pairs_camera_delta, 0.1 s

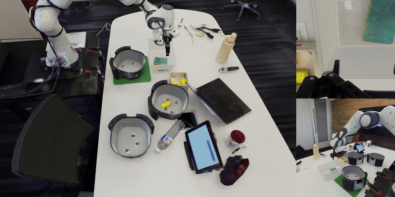R 144 -353 1374, 7 59 80, 0 -81 59, 80. Camera 1120, 0 -55 -83

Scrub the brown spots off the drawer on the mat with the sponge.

position x=-31 y=-20 z=+25 rotation rx=+2.0 ry=-1.1 rz=+3.2 grip=+7
